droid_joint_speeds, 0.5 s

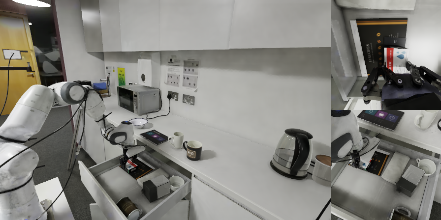R joints 26 39 -12 -117 21 155 -96, 569 123 -170, 0 0 -100, -100 -8 0, 66. Camera 83 -775 578, 65 70 -30, 74 -67 2

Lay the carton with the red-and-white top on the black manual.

[0.08, -0.31, -0.10, -0.16, -0.11, -0.14, 0.08, 0.71]
